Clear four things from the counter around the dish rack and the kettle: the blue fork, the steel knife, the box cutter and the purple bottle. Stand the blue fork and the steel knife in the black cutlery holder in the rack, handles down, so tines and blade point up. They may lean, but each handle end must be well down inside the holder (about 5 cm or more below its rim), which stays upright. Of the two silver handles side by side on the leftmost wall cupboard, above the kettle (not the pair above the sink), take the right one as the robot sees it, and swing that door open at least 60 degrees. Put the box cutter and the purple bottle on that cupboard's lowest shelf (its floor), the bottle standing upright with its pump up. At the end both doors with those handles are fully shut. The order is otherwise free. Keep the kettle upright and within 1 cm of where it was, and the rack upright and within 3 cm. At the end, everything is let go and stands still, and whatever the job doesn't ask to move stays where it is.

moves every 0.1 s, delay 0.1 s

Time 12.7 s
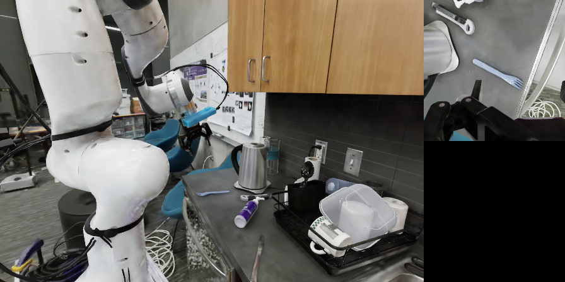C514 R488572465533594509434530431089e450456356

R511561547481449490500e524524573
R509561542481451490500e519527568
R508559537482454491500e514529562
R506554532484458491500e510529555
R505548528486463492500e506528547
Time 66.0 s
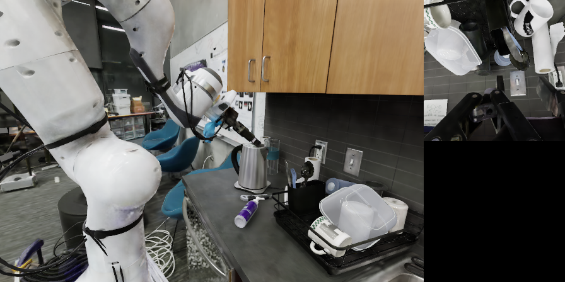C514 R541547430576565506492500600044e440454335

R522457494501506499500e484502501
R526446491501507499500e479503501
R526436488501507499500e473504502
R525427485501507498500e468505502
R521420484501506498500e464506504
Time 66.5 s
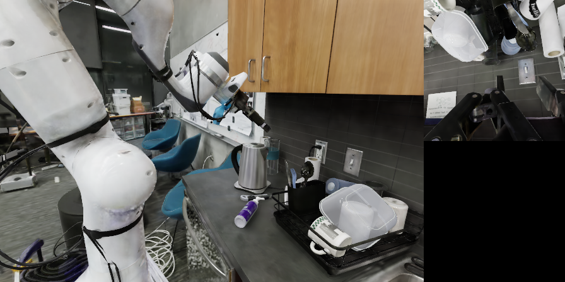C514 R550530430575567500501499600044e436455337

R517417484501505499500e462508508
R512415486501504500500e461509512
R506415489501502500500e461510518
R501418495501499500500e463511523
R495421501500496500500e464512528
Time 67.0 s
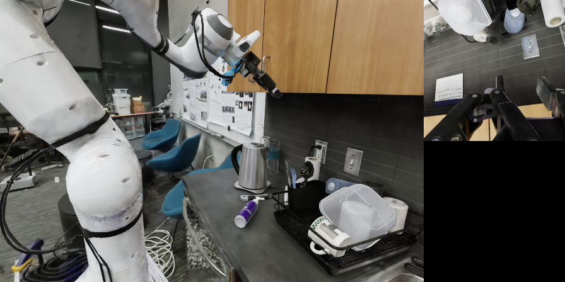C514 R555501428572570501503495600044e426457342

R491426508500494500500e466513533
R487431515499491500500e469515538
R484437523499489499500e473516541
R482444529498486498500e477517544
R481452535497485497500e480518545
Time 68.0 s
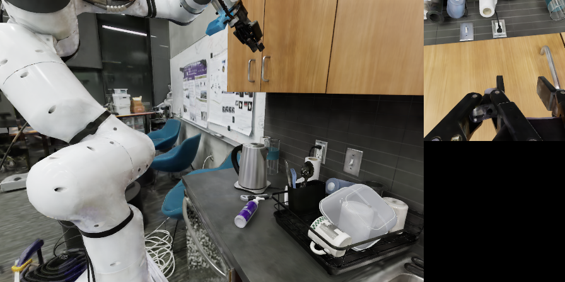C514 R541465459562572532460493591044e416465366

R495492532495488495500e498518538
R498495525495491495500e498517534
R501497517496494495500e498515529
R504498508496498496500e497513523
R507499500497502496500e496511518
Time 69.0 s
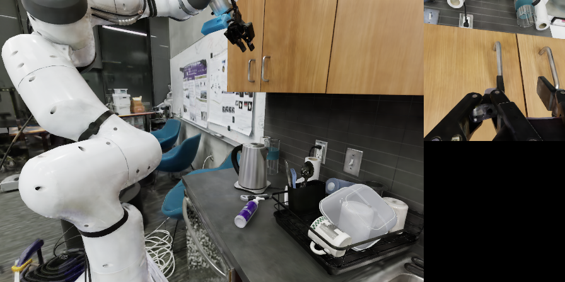C514 R536463473556572541443497582044e417468376

R508500491498505497500
R505500494499503497500
R502500497499502498500
hold
R500502499
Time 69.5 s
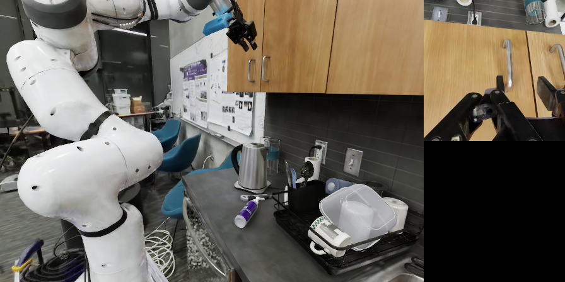C514 R538462471560571537447501584044e416470379

hold
hold
hold
hold
hold
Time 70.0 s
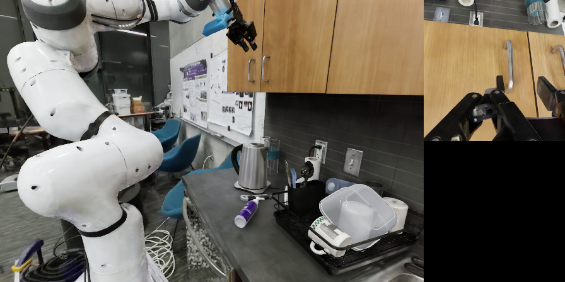C514 R538463471560571537447501585044e416471379

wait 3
R508510506
R517521512
R517521512
R523527516500499500494
R526529518500499500494
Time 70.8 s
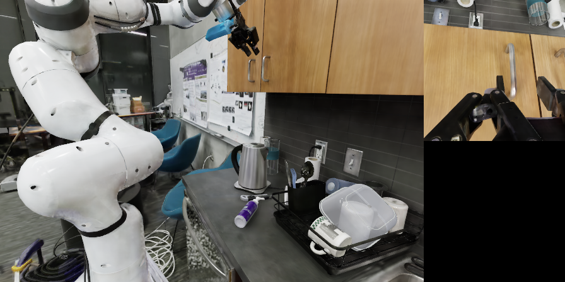C514 R542469472560571537447501585043e417471380

R523525518501499500495
R524526519
R524526519
R523524519
R521521518
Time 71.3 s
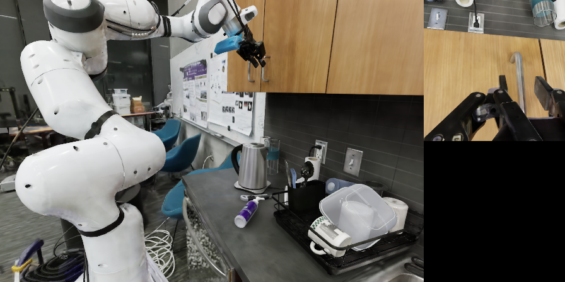C514 R551480477561571536448501586038e421471384

R513512514
R506504511
R501498509501497501462
R498495509501497501462
R498495509501497501464
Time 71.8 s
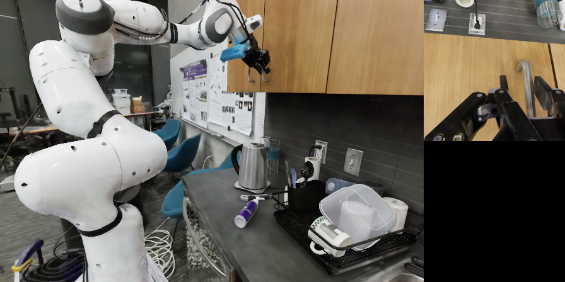C514 R554484479561571536448501585021e424472387

R501495505501498500480
R503495501500499500490
R503495501500499500490
R503495501500499500490
R503495501
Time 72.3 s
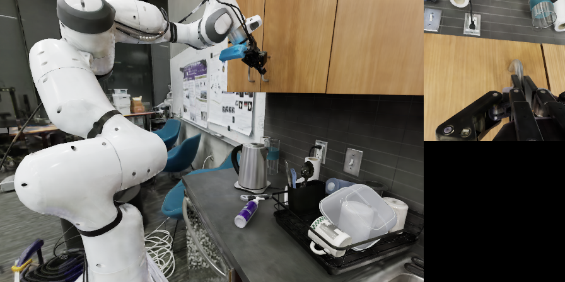C514 R554484480559571538446500584011e423471385

R503495501
R503495501
R503495501
R491495492500497499490
R479495484500494499490
R478495484500494499490
R470495476501493499490
R466495472501493499490
R469495473501494499490
R467495468502494499490
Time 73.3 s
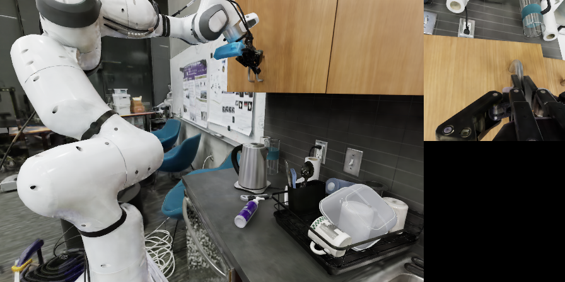C514 R544484474554572543437500578011e418469377

R466495465502494498490
R470495467501495498490
R469495462501496498490
R468495457501496497490
R470495458501497497490
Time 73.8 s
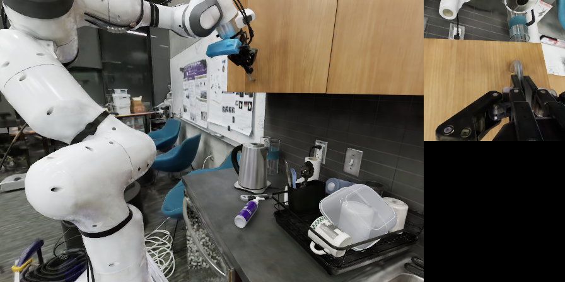C514 R536484466547572551428498570011e411467366

R469496453500497497490
R469496448500497497490
R473496452500498498490
R475496448500497498490
R476496445500496498490
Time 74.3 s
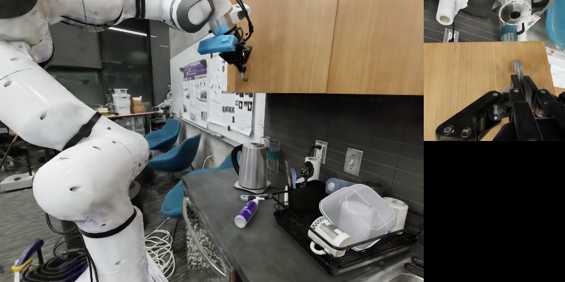C514 R527484454543572555422499562011e403469356

R480496450501497498490
R482496446501497498490
R484496444501496497490
R487496448501497497490
R489496445501497497490
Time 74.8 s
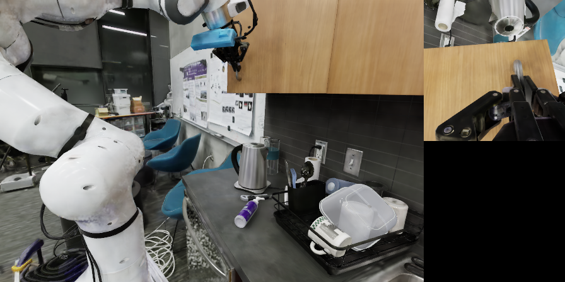C514 R520484440536572559416499554011e397472347

R491496442501497497490
R493496448501498498490
R496496445501497498490
R498496442501497497490
R500496448500498497490
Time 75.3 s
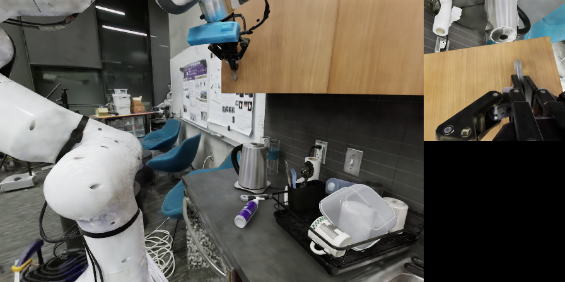C514 R517484425530572563410498545010e393475340

R503496445500498497490
R506496443499497497490
R507496449499498497490
R510496447499498497490
R512496446499497497490
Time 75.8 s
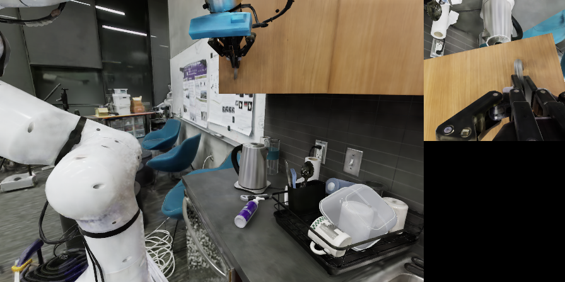C514 R517484410523571567406497535010e393476335

R513496452499498497490
R516496451499497498490
R518497452499496498490
R515497463499497499490
R515497468498497500490
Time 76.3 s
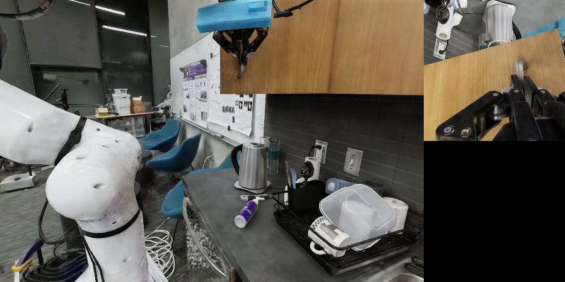C514 R521483393521569569404500528010e394475332

R514497473497497501490
R511497480497498501524
R508497486497500501524
R506497491497501501524
R503499495496501501513
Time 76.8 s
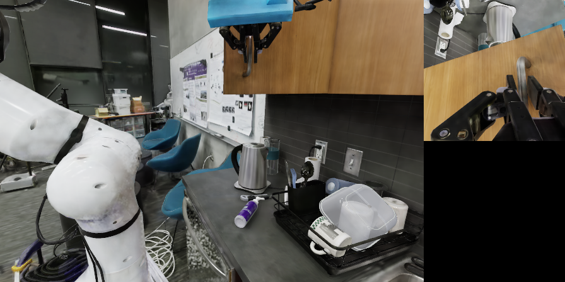C514 R524482388519568571403500526033e397473330

R501501496496500501500
R500502497496500501500
R499501498497500502500
hold
hold
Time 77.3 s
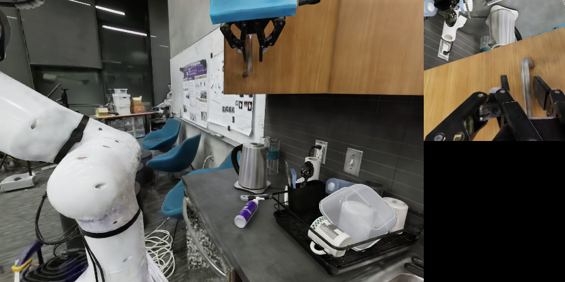C514 R525483387519570568403501526035e398472330

hold
hold
hold
R495500486
R492500473
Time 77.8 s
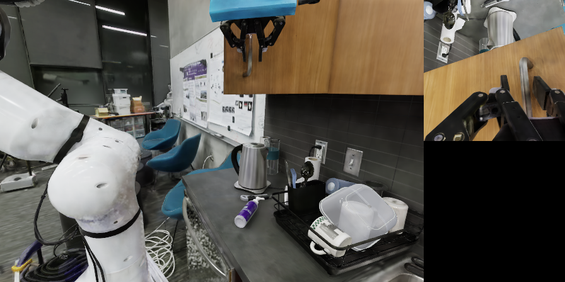C514 R524483386518571568403499526035e398472329

R480499466500501500512
R470497464499501499512
R467497472499501497511
R458496484498502497515
R452497495497503497514
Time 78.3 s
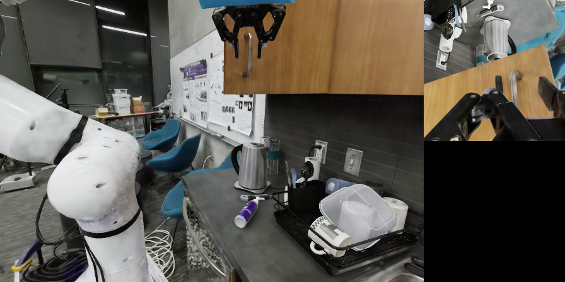C514 R517481375515572567403497526048e395475327

R446499501497504498513
R457502503497504497500
R458504510496505497511
R459506517495505498511
R456506523493506499510
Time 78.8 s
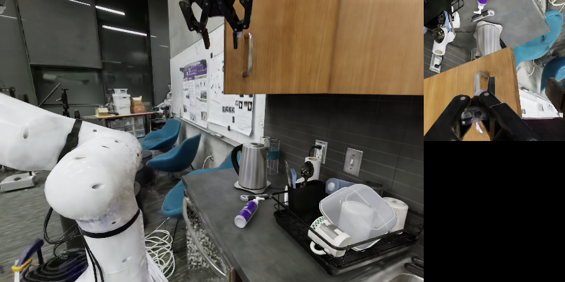C514 R502478376516575564404496528072e387483329

R466506520495506499500
R471504525494506499500
R475502531494507499500
R476500538493507500500
R481499534495506499500
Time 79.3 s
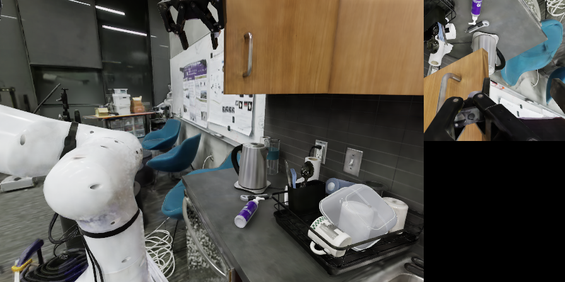C514 R491478385517581555406497534072e382489332

R485497533496505499505
R489497531498505499505
R490497529498504500500
R492498527499504500500
R494498524499503500500
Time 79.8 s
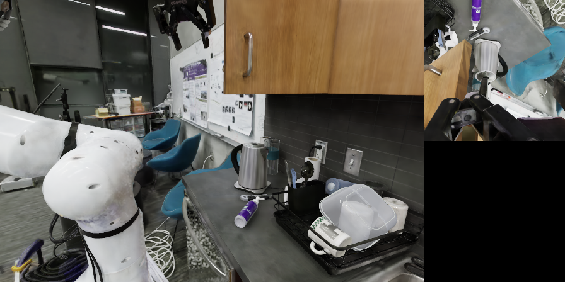C514 R486476394520585548408500539077e381489335

R497498521
R498499519501502500500
R499499519501502501500
R500499519
R500499519500502501500
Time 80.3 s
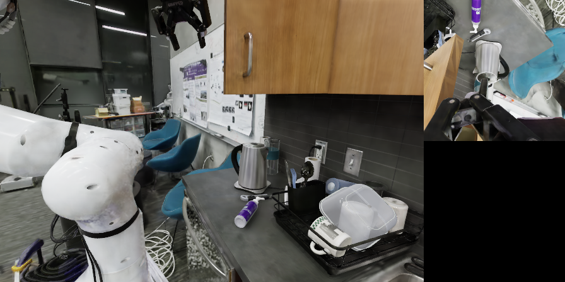C514 R484476398521587545409501541077e381489337

R501499518
R502499515
R502500513
R503501511
R502501510
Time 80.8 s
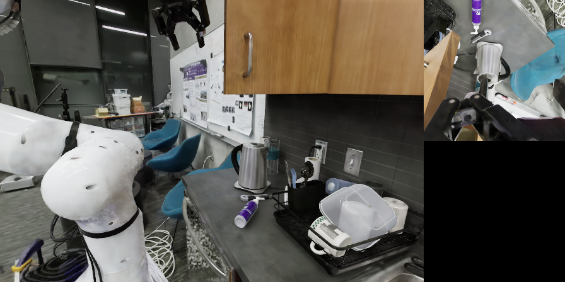C514 R484475400522587543409502542077e381489339

R502501510
R502501510
R503501508
R503502505
R502502502
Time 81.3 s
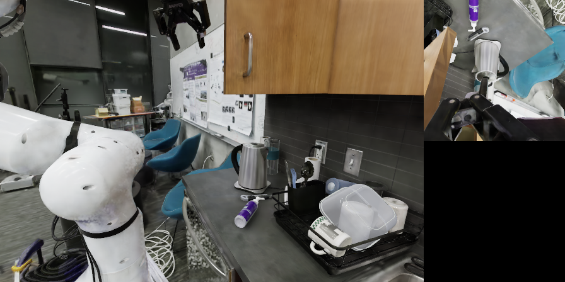C514 R484475403521587545410500543077e381489341

hold
hold
hold
hold
hold
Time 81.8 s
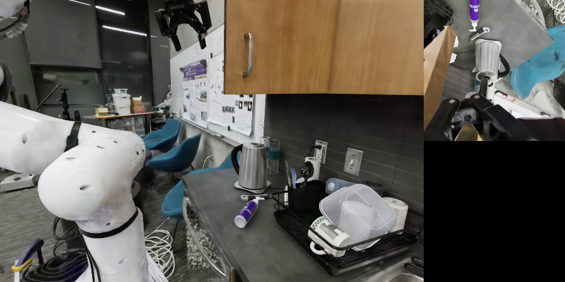C514 R485475403521587545410500543077e381489343

hold
hold
hold
hold
hold
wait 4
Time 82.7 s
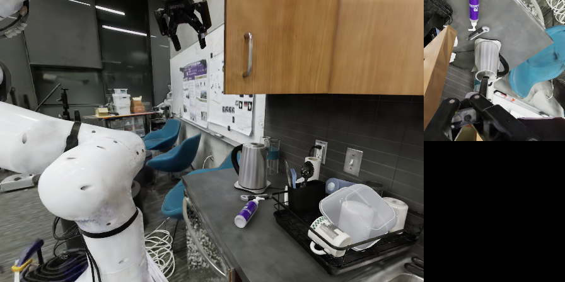C514 R484475403521587545409500542077e381489342

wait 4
R501500502e499501502
R503502507498502498500e499501508
R506505515495504497500e499502517
R511509526492506495500e499503528
R518514537489508493500e500505542
R525520546486510492500e503506556
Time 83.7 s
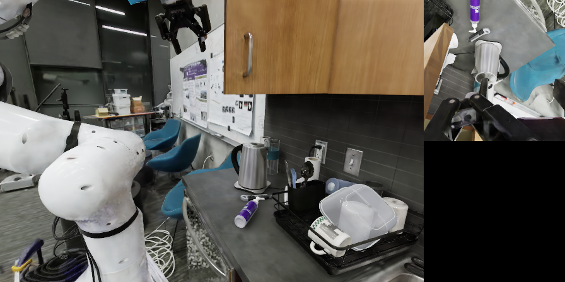C514 R485478408523588541410504543077e382489347

R532527552483512491500e506508568
R539535556481513491500e511510575
R545544558479513492500e516512580
R551555559478512493500e522515581
R556567557478511494500e528517580
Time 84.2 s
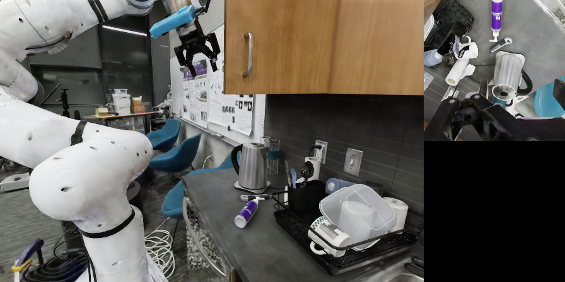C514 R497495429535592516416523549077e385493367

R560579553478511496500e533519578
R561590547479510499500e538520575
R560599540480509501500e543522570
R558607532481508504500e546522565
R553612524482507505500e549523559
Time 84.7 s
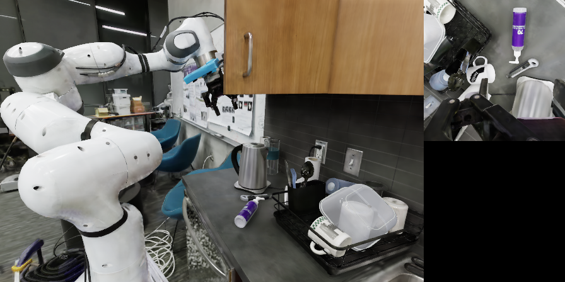C514 R518533445535593486421537549077e396500392

R546614517484506507500e550523552
R538613510487506509500e549522545
R529609505489505510500e547521539
R522601502491505510500e545519533
R515592500493504510500e541517527
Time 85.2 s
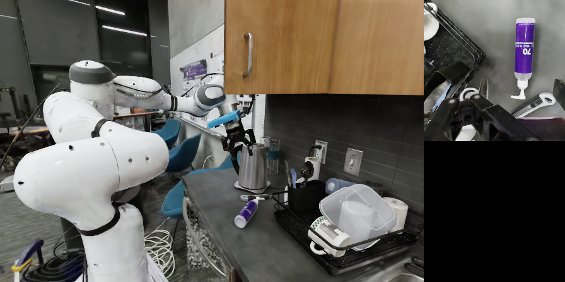C514 R531579446522591465420537547077e412508409

R508579501495504509500e536515521
R504565502497504508500e530512516
R501548504499503506500e523509512
R501530506500502504500e516506508
R501515509e510503504
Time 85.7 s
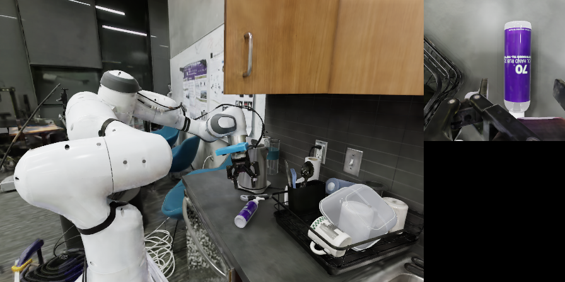C514 R532605442510590459418531549077e422513415

R502505510
R502501511
R502500511
R502500510
R502500510
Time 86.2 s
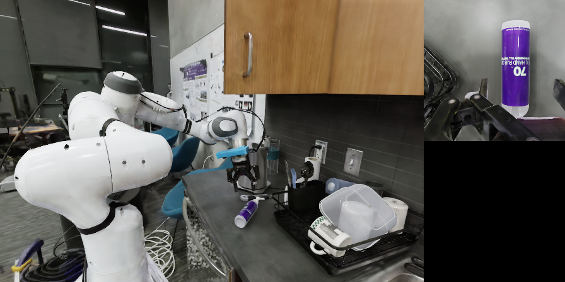C514 R532606442510591459418531549077e424513416

R502500509
R502501506
R501501503
hold
hold
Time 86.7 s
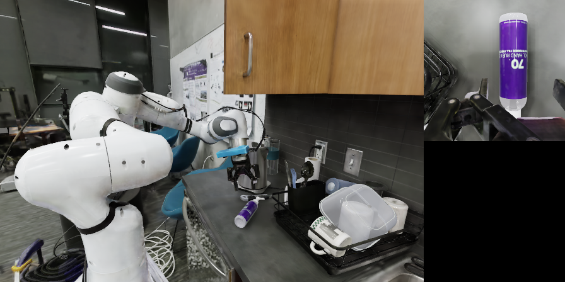C514 R533606445510591460419531549077e425513416

hold
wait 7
R504512500502499504500
R509525500505499508500
R513535498506498510500
R518537496506497510500
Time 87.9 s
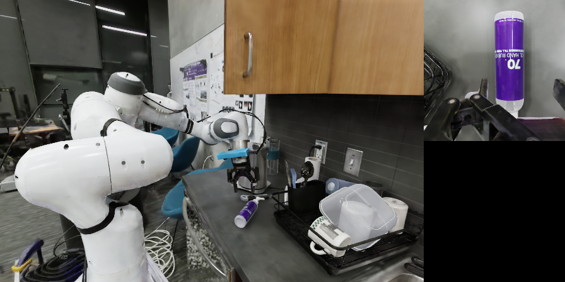C514 R533611445505592462418525551077e427514417

R516527498504497507500
R512522498503497505500
R507518500502497502500
R504516500502497501500
R503515499501497500500
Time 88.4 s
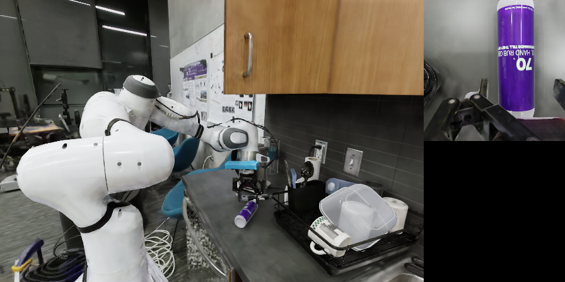C514 R536621443498594466417518552077e435516419

R504513497501497500500
R506512495501497500500
R507512493500497499500
R508510493500497499500
R507510493500497499500
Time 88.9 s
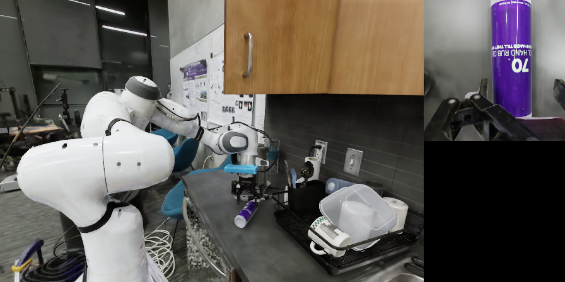C514 R535624443497594466416516552077e436516420

R507511492500496499500
R507510492500496498500
R508508492499496498500
R508506493499497498500
R508504493499497498500
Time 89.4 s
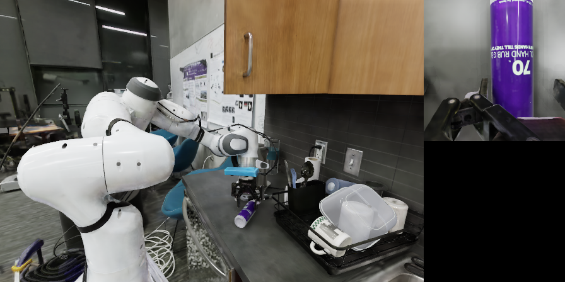C514 R535626443497594467416516552077e436517420

R508503494499497498500
R508503494500497498500
R507503494500497498500
R505502495
R502501497
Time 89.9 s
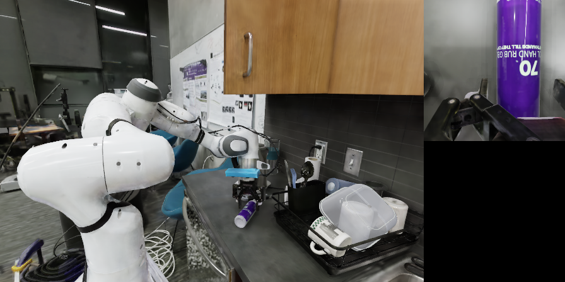C514 R537627441499594467415517550077e436518420

hold
R499498501
R498497501
R498497501
R498498500
R498499499
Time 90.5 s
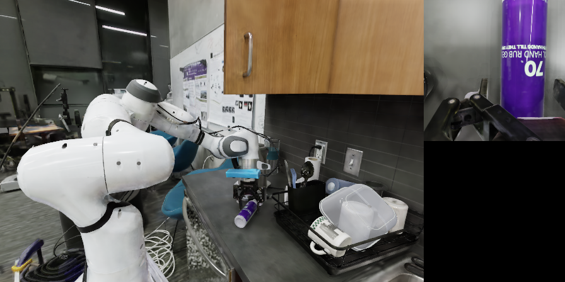C514 R537627441500594467415518549077e435519420

hold
hold
hold
hold
hold
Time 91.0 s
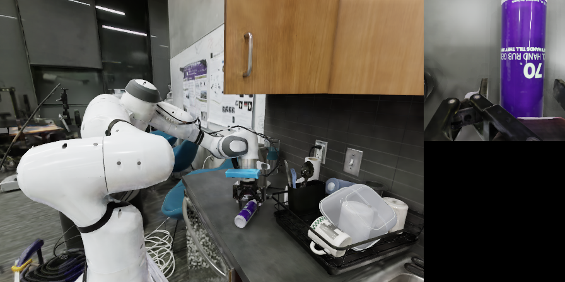C514 R537627441500594467415518550077e435519420

hold
R500500501500500501460
R500500501500500501460
R500500501500500501460
R500500501500500501460
R500500501500500501460
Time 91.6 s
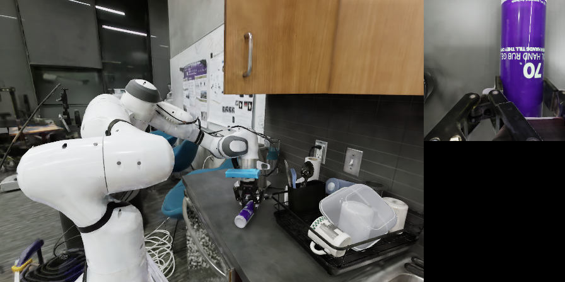C514 R537627441500594467415518550047e435519420

R500500501500500501460
R500500501500500501460
hold
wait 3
R500484501
R500469501
